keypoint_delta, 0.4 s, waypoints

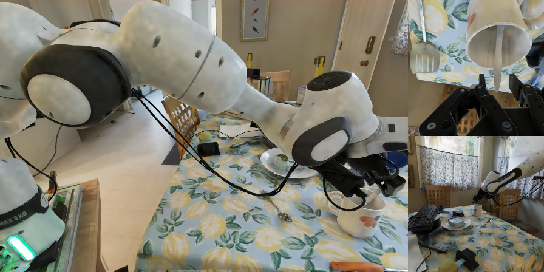R 417 353 390, 58 81 8, -15 1 99, 40. Camera 482, -2 43 90, 100 6 0

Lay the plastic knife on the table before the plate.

R511506504505497497506496506
